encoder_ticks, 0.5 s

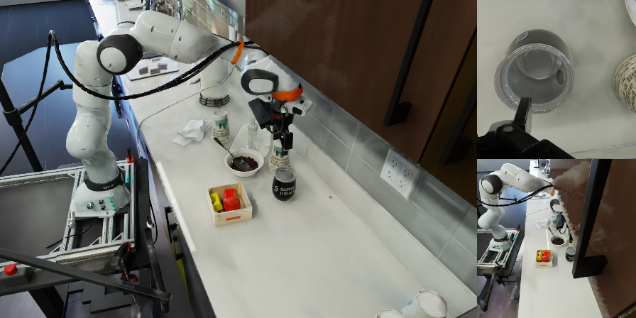R joints -8 16 -6 -98 4 116 -17, 627 -146 206, 3 2 -100, 0 100 2, 88. Camera 260 -1049 925, 18 76 -63, 97 -23 0
1954,2235,1978,928,2098,3365,1854,88

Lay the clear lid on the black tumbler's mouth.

1971,2236,1960,928,2081,3353,1879,88
